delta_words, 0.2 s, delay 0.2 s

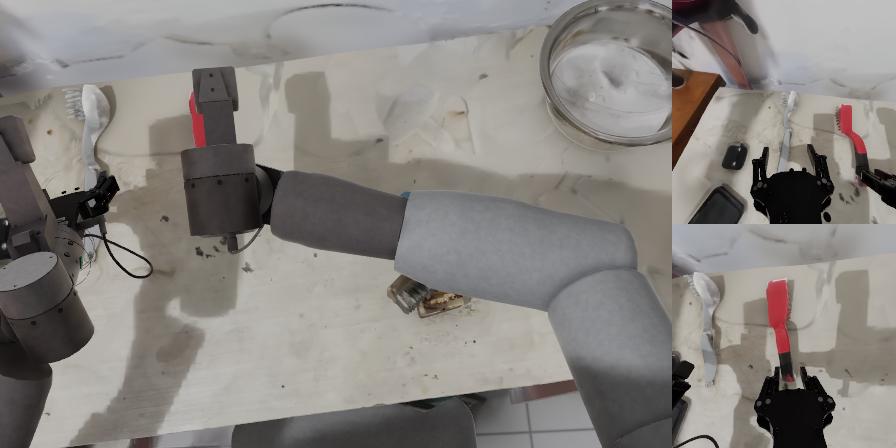R -165 812 298, -18 93 31, 98 15 12, 37. L -343 753 291, -22 67 71, 95 0 30, 69. Camera 850, -3 95 31, 100 3 0

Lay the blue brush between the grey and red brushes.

R right 25 up 59 near 10 tipaway 2 ccw 6 tipleft 3 open 8 L right 0 tipaway 0 open 1
